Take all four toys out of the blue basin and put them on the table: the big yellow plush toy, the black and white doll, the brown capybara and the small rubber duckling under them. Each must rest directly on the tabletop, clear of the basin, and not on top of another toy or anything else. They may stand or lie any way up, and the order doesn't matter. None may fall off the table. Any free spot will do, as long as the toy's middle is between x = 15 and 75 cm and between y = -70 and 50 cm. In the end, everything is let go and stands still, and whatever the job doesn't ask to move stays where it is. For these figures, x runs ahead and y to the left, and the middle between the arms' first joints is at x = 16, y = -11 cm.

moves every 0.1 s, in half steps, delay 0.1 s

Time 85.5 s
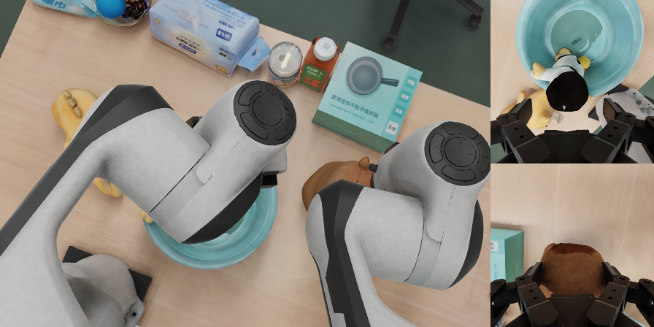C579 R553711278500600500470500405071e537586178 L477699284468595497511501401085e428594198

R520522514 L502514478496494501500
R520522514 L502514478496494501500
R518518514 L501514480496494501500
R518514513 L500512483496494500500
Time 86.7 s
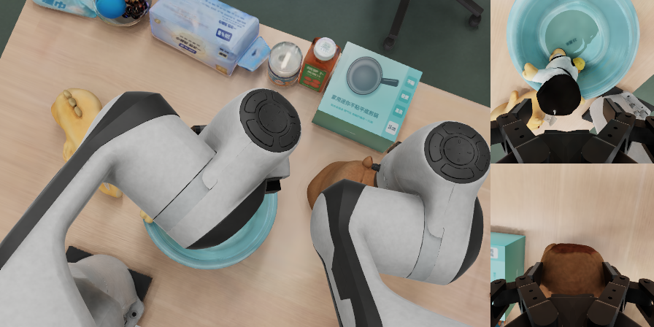C579 R556714280501600500472501404071e539585183 L477701281467594495515500401085e429594198

hold
hold
R496502495
R496502495
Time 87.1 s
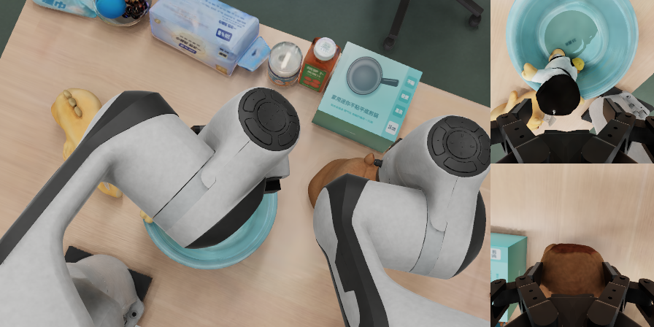C579 R557715281501600500472500404071e539585185 L478701281467594494515499401085e428594199

R496502495
R496502495498500501514 L483504517492504497500
R496502495498500501514 L468508535482508492500
R496472495498500501514 L461526534474512488500
R494446496500500500508 L460540530474512486500
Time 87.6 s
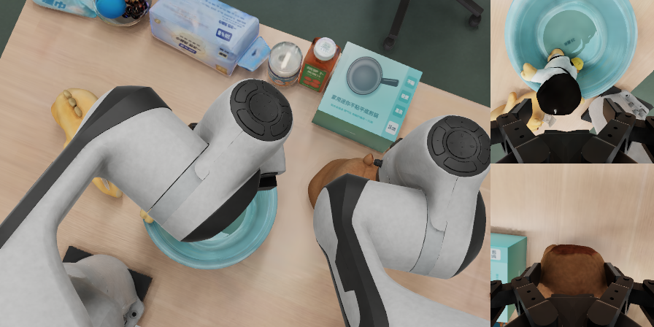C579 R557715281501600499472500404081e539585185 L476701282470595490514495401085e428593200

R495426498 L466546524477512490500
R497428497 L479538519487510494500
R497428493 L485536512494508496500
R495434487 L489532511499508498500
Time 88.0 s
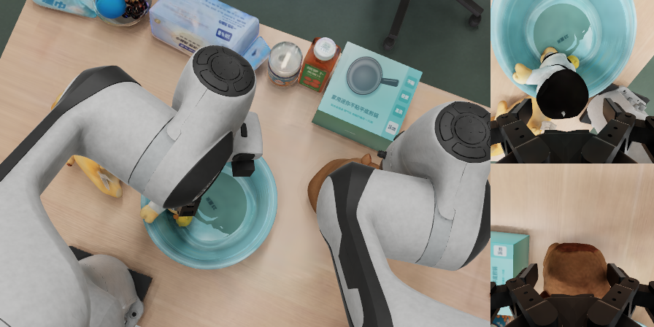C579 R557710282500600498471498404085e539585183 L472707283474594479512482402085e430590207

R494438485 L489530511502508499500
R494442485 L488528509504508499500
R494448485 L489526511504506499500
R492452486 L491524510504506499500
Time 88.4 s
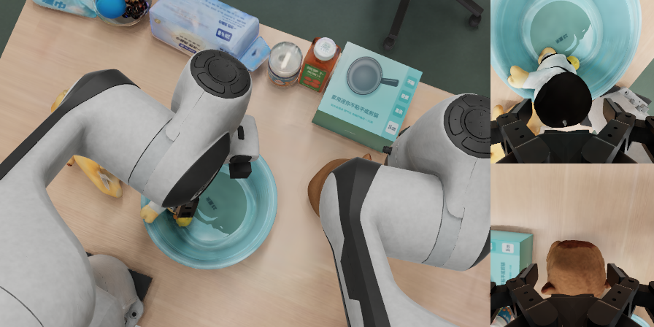C579 R557704282501600498471498404085e538586179 L471711283474594478511481403085e431589210

R492456486 L493522509504506499500
R492456486 L493520509504508499500
R492456486 L495520508504508499500
R492462486 L495516508504508499500
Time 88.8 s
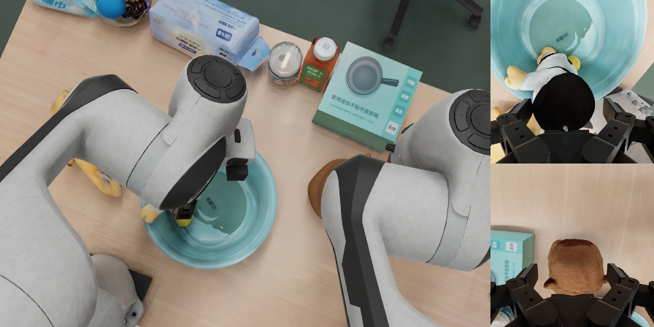C579 R557701282501600498471499404085e537587177 L470714282474594478511481403085e431588211

R492468484 L497512510504506499500
R492472484 L498508511504506499500
R492476484 L500506511504506499500
R492476484 L500504511504506499500
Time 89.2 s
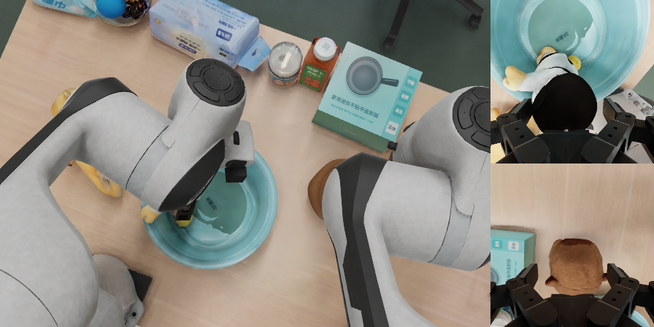C579 R557699282501600498471499404085e537587176 L469715282474594478511481403085e431588212

R492476484 L500504511504506499500
R492478486 L497504510502506499500
R492480490 L497502508
R493488494 L496502506
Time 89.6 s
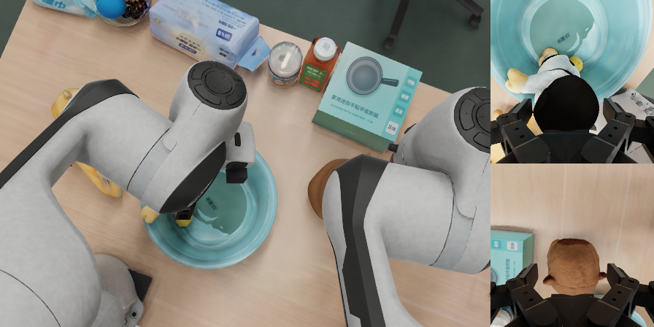C579 R557697281501600498471498404085e536587174 L469715283474595480509482402085e432588211

R493498494 L498500505
R494506496
R497510497
R499508503
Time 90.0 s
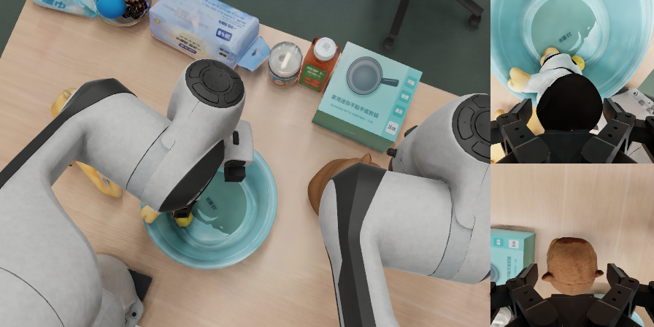C579 R556695280502600499471500404085e535588170 L469716283474595480508482402085e432588211

R498504507
R499502509
R499502509
R498502507
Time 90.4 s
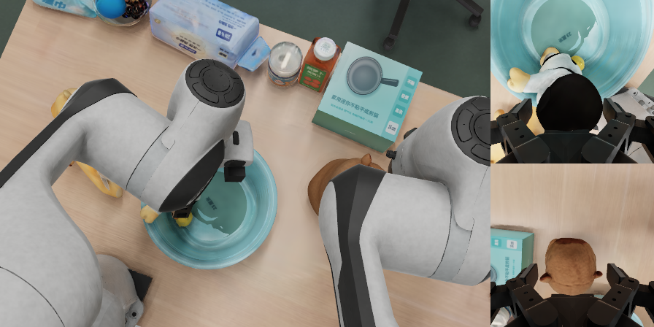C579 R556696279502600500472500404085e535588170 L469716283474595480508482402085e432588212

R498502505
R497502503
R497502503
R497502503
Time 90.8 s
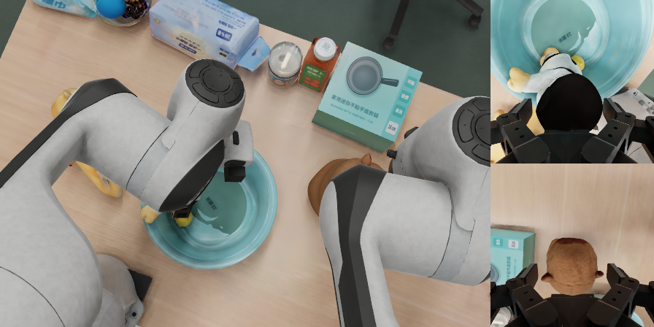C579 R556696280502600500472501404085e535588170 L469716283474595480508482402085e432588212

R497502503
R499502503
hold
hold
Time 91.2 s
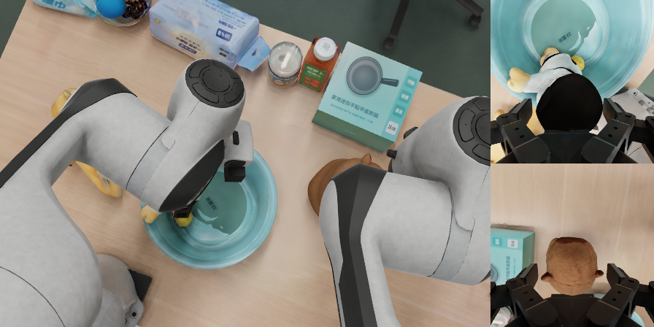C579 R556696280501600500471500404085e535588171 L469716283474595480508482402085e432588212

hold
hold
R499498503
R499498503500500500470 L499500498500500500460
R499498503500500500470 L499500498500500500460
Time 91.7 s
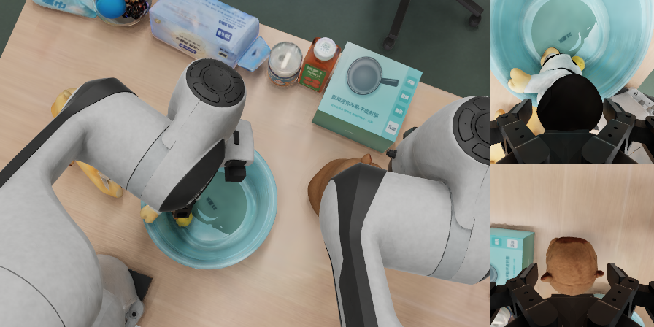C579 R556696280501600500471500404084e535588171 L469716284474595480508482402084e433588212

R499498503498500501473 L499500498500500500460
R500500500498500501488 L499500498500500500460
L497504497500500500460
L497504497500500500460
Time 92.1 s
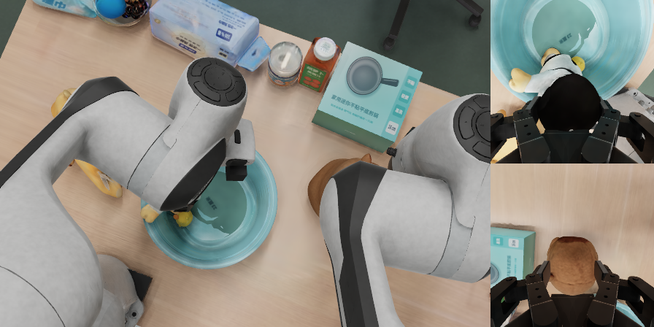C579 R556696280501600500472500404055e536588171 L470715284474595480508482402062e433588212

L497504497500500500460
L497504497
L497504497
L497502497
L497502497
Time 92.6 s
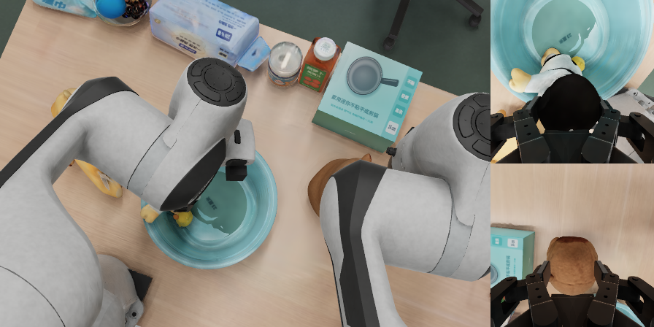C579 R556696280501600499472500404055e536588172 L470715284474595480508482402062e432588212

R480490497501494502500 L497472497502494499490
R458484497500486504500 L497442497502488499490
R438476495500480506500 L497412497504482499490
R445478495501482504500 L500408500506482498490
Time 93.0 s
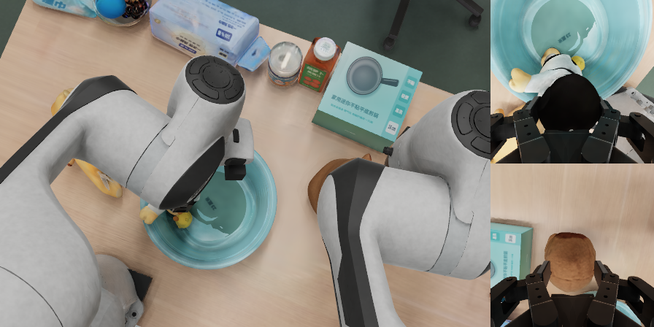C579 R553696280499600498475498403055e536588171 L469714283474594478510480402062e432589211

R435492492501482504500 L504390505509476496490
R429508488502480506500 L504382505511472496490
R418522486502478506500 L505374502511466496490
R430526486503482503500 L505390502511472494490
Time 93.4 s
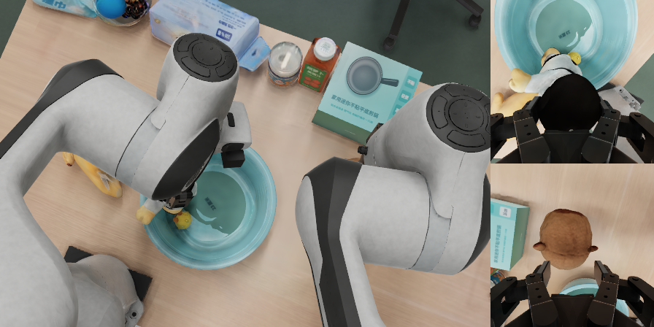C579 R543694281495600498485497401055e538588171 L469703284477594477520481404062e429591205

R430536486503482501500 L499398520511470494490
R427544489503480503500 L494404534509466495490
R420550492503478503500 L489404549509462495490
R436544494503482503500 L490418542505470496490
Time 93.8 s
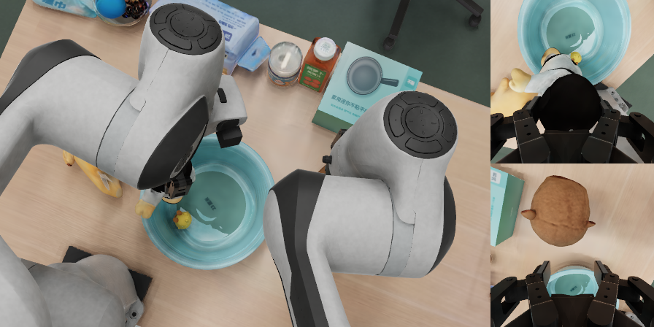C579 R531697279491600497495496400055e539588171 L468691287481596478533485407062e428593200

R434546495503482503500 L487442556505470496490
R431546494501480504500 L483468568506468498490
R422550493501478504500 L480486582504464499490
R436544494503482503500 L486492576503472497490
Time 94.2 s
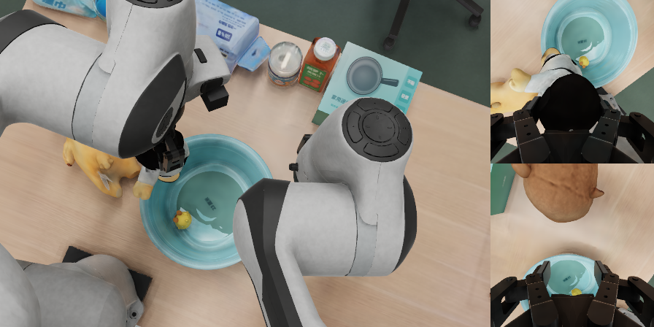C579 R520702278489599495505496400055e541587175 L466686295487597479547487413062e431593201

R432544496503482503500 L490504581501472497490
R428544497504480505500 L492512586501470497490
R419546496502478506500 L489518596503466497490
R431540498501482504500 L491512583501472497490
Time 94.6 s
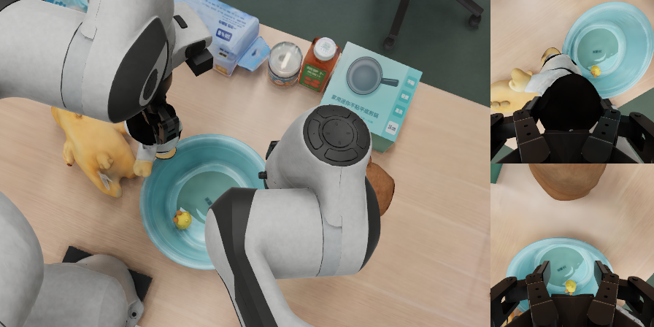C579 R510708277486599494515496401055e541585181 L462689305491597479559488420062e434589209

R427540500501480504500 L489514583503470497490
R424540503502480506500 L490518587503468497490
R413542503503478507500 L489522594506466498490
R426538502502482506500 L490516581504472499490
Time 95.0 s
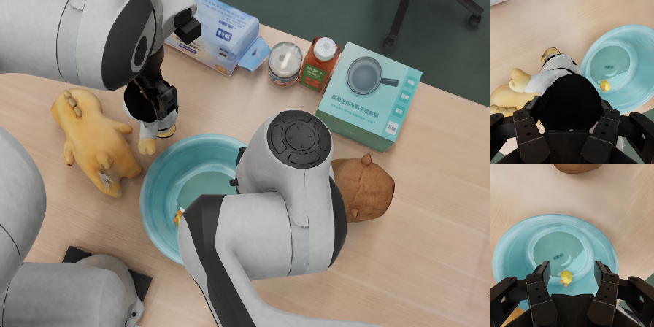C579 R499713276484598492525496403055e540585188 L460695315496598479570488429062e436586221

R423542501502480506500 L490526576503470497490
R422544502502478506500 L490536576503468497490
R417546501503478507500 L490544576505466496490
R428540502503482507500 L491536567503472497490
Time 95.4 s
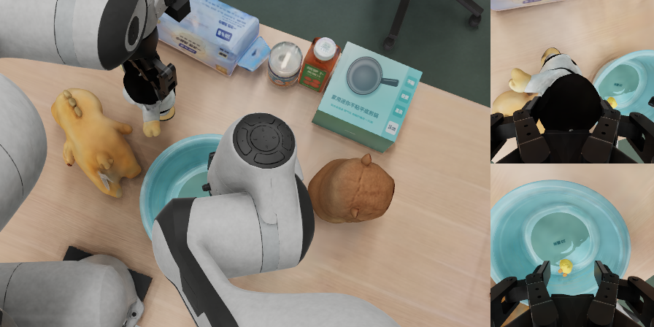C579 R488718275482598490535497406055e538585197 L458702324500598481579488440062e437585232

R438544500502484506500 L496536553503478497490
R451542501502488506500 L500530540504482499490
R460540500503490503500 L502526533504484499490
R464536501503492503500 L502520527504486500490
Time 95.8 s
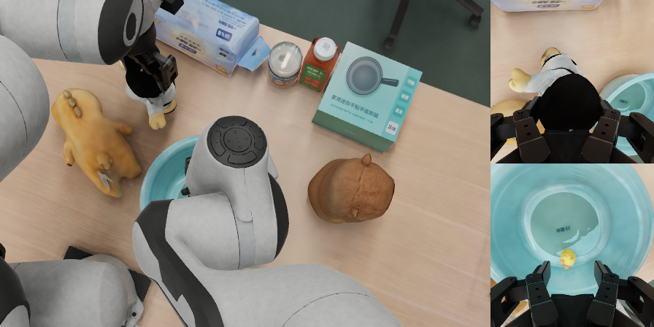C579 R480724275480597488542498409055e536586206 L457711329503598481585487448062e436585242

R468530501503492503500 L500514523504488500490
R473524502505494502500 L497508520504490500490
R477520502505494502500 L496504519504492500490
R479516501505494502500 L496502517504492500490
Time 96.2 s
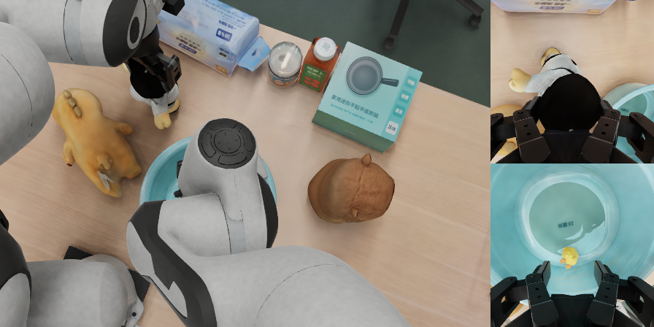C579 R477729274479597487545498411055e534587212 L458716331504598481587487452062e436585247

R479516501505494502500 L496502517504492500490
R479516501505496502500 L496504517504492500490
R481512501505496502500 L496502517504494500490
R485508501 L496500517504494500490
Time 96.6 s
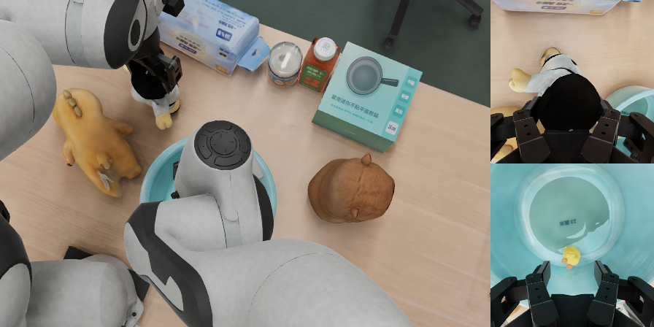C579 R475731274479597487546498411055e534588214 L458717331505598481588487453062e436585248

R487504501 L496500517504494500490
R490502502 L496498517504496500490
R490500502 L496498517504496500490
R490500502 L495498515
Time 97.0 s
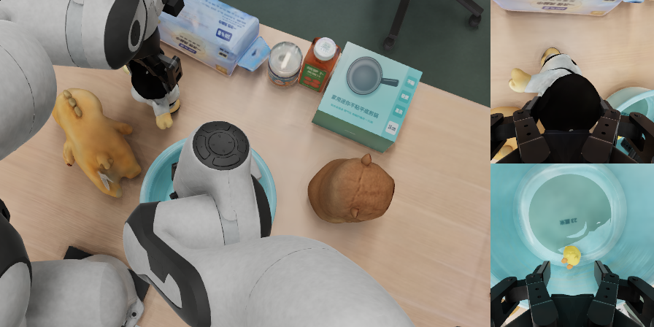C579 R474731274479597487547498412055e533588215 L458718331505598482588487454062e436585248

R492500501 L495498515
R496502500 L495498515
L495498515
R504502499 L495498515
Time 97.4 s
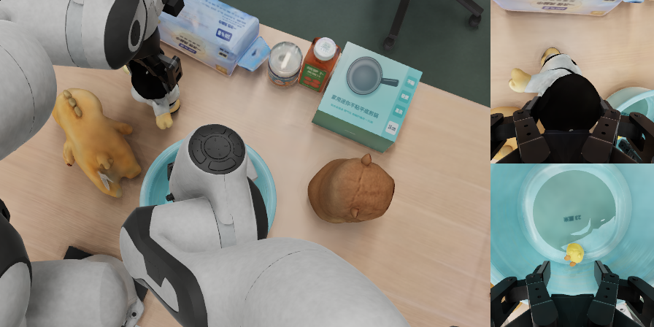C579 R473731274478597489548500412055e533588215 L458718331505598482588487454062e436585248

R504502499 L495498515
R504500499 L495498515
R504500499 L495498515
R504500499 L495498515
R504500499 L495498515
R504500499 L495498515
R504500499 L496498517
R504500500 L495498515
L496498517
L495498515
L495498515
L496498517
L496498517
L496498517
L496498517
L495498515
L495498515
L495498515
R493518494 L495498515504496500523
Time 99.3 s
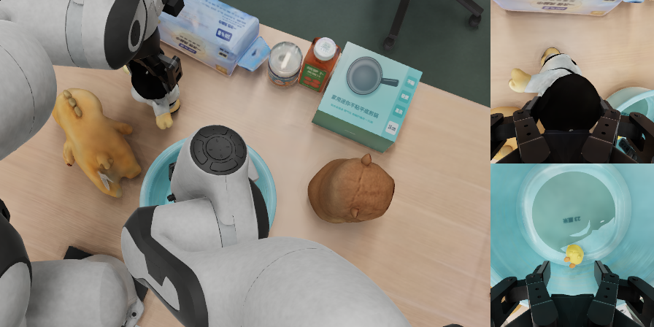C579 R473732274478597489547500412055e533589216 L458718331505598482588487454062e436585248

R493518494 L495498515504496500523
R493518494 L496498517504496500523
R494514496 L495498515504496500518
R493512498 L496494512502496499506
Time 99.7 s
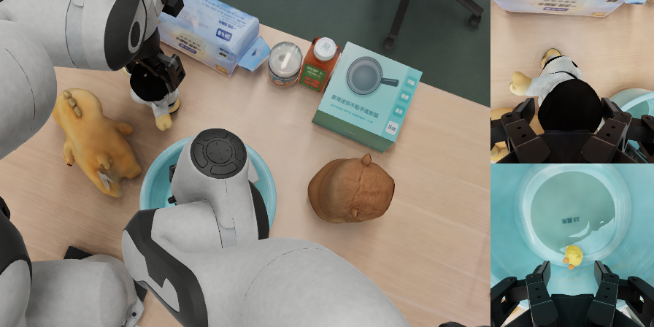C579 R473733274479597489547501412055e533589216 L457718332505598483588487454082e436585249

R493508498 L499490509
R494506500 L503488507
R494502500 L505488507
R494498502 L506490504
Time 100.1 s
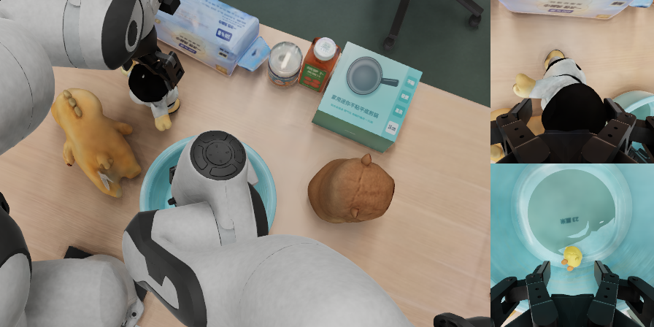C579 R473734273478597489547500412055e532589218 L456719333505598483589488456085e435585250

R494496502 L503492501
R495496504 L501494497
R494496502 L498496494
L498498494
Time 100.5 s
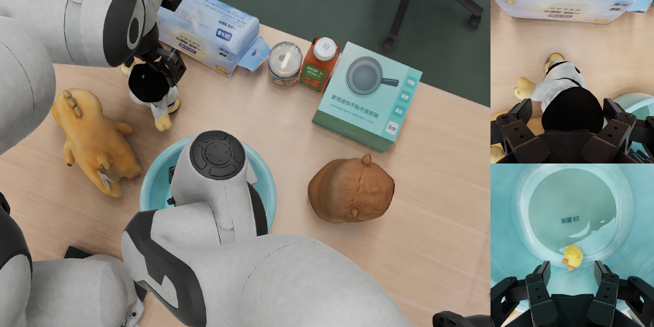C579 R473734274478597489547500412055e532589218 L457718334505599484589488456085e436585249

L499498496
L499496496
hold
hold
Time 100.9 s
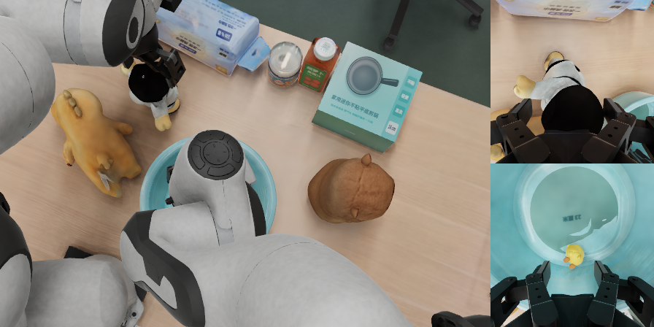C579 R472734274478597489548501412055e532589218 L457718333505598483589488456085e436585249

hold
hold
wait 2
R506514500494500507500 L499468503
R508528499489500515500 L497438508
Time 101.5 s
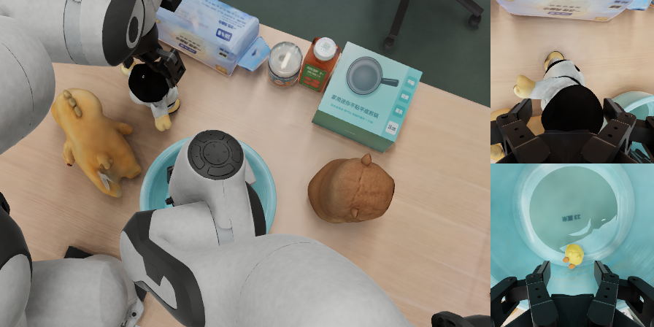C579 R472734273478597489547500412055e532589218 L457717333505598483589488456085e436585249

R509528501489500515500 L497438510
R506536504487500518500 L496428512
R497534503488500519500 L497432510
R490532502488498519500 L498438507
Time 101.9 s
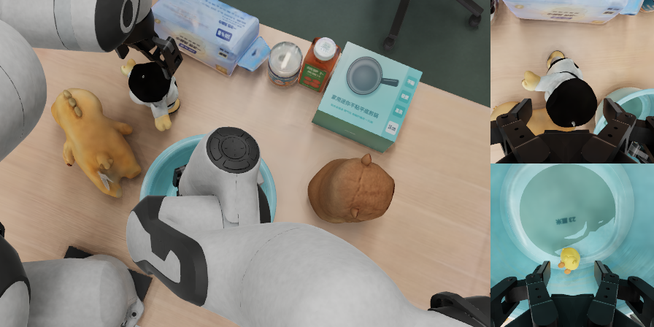C579 R473738273473595484546498411055e532591222 L456708335505598483589488456085e436585244

R488522502491498516500 L500458504
R485522501496498512500 L500466504
R483520500499500509500 L501472502
R482520498500498506500 L501474502
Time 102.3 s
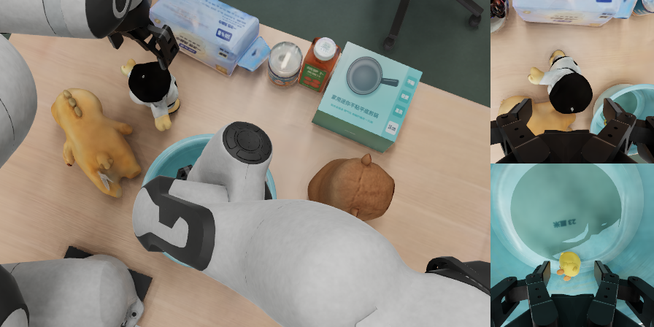C579 R473742272467592479547496412055e533593228 L456701335504599483589489456085e436584240

R485520501502500506500 L501474504
R488520502502500506500 L501476504
R491518504502500506500 L501478504
R491518504504500505500 L501480502
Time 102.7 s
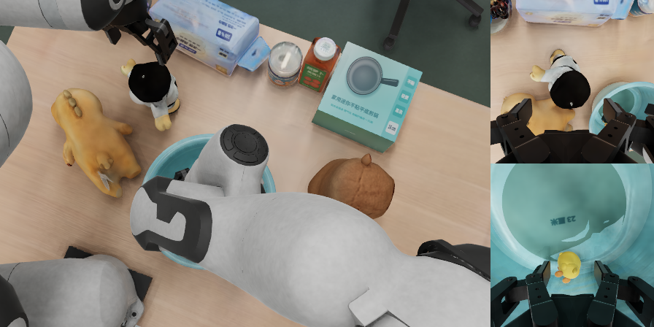C579 R471745271467592478547495412055e532595231 L456697336504598483589489456085e436584238

R491518505504500505500 L501482502
R491514505504498505500 L501486502
R491508505504498505500 L501492502
R494504507504498505500 L503496501
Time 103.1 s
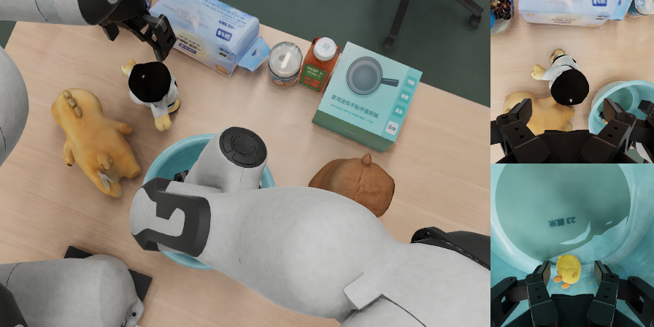C579 R470747270466591477547495412055e532596233 L456694336504598483589489456085e436584237

R495502508504500505500
R497500508506500504500
R497500508506500504500
R498500505
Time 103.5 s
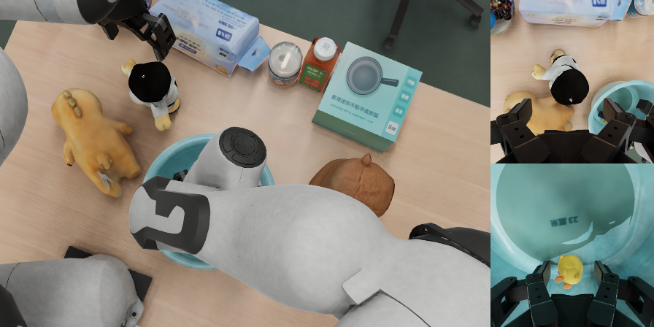C579 R470747271466591478547496412055e532597234 L456694336505598483589488456085e436584237

hold
hold
R504502500
R504502499
